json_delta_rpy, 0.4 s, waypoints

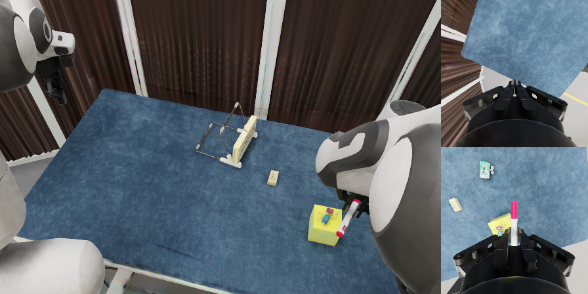R 415 -280 134, 0 2 -100, -33 -95 -2, 15. L 513 560 204, 0 1 -100, -88 -48 -1, 1. Camera -99 -95 872, 63 18 -75, 28 -96 0

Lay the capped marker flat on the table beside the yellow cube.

{"right": {"position": {"x": 7.6, "y": -86.1, "z": -56.9}, "rotation": {"roll": -0.9, "pitch": -0.6, "yaw": 21.5}, "grip": 0.00}, "left": {"position": {"x": 0.0, "y": 0.1, "z": 0.0}, "rotation": {"roll": 0.0, "pitch": 0.1, "yaw": 0.1}, "grip": 0.00}}
